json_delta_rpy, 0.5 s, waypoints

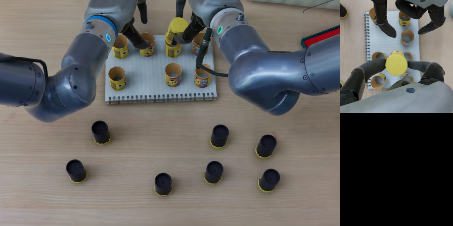R 490 -20 120, -3 43 -90, 100 2 -2, 30, tips 15 56 144, 12 122 144, 1 82 87, -17 76 79, -36 79 73. L 510 40 79, 4 -63 -77, 99 11 -4, 44, tips 12 47 144, 14 127 145, 21 79 98, 37 78 84, 54 84 80. Camera -8 2 879, 41 -1 -91, 0 -100 1

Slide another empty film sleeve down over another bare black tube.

{"right": {"position": {"x": 6.0, "y": 2.0, "z": -4.0}, "rotation": {"roll": -11.8, "pitch": -1.3, "yaw": 5.0}, "grip": 0.27, "thumb": {"thumb_x": 0.0, "thumb_y": -0.1, "thumb_z": 0.0}}, "left": {"position": {"x": 2.0, "y": 0.0, "z": -12.0}, "rotation": {"roll": 17.5, "pitch": -0.4, "yaw": -6.1}, "grip": 0.54, "thumb": {"thumb_x": 0.0, "thumb_y": 0.5, "thumb_z": 0.1}, "index": {"index_x": 0.1, "index_y": -0.4, "index_z": -0.1}}}
